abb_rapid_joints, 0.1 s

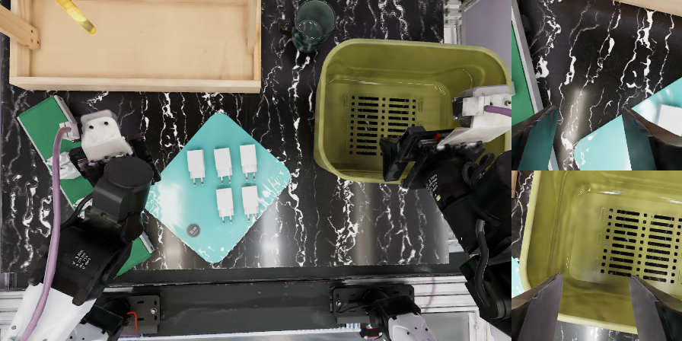R joints 9 77 79 -42 4 3, 363 -254 281, 78 6 -62, 8 -100 0, 57. L joints -27 84 64 -33 -35 -27, 353 222 175, 71 28 -65, 27 -96 -13, 56. Camera 313 0 741, 1 -4 -100, -2 -100 4
T_ROB_R: MoveAbsJ [9.3,76.7,78.9,-41.5,3.6,3.2], vmax, fine, tool0;
T_ROB_R: g_MoveTo 56.6;
T_ROB_L: MoveAbsJ [-26.7,83.9,64.1,-32.9,-34.6,-27.3], vmax, fine, tool0;
T_ROB_L: g_MoveTo 56.0;

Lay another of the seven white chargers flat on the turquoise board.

T_ROB_R: g_MoveTo 55.6;
T_ROB_L: MoveAbsJ [-16.8,88.1,73.5,-43.6,-23.9,-22.3], vmax, fine, tool0;
T_ROB_L: g_MoveTo 56.3;
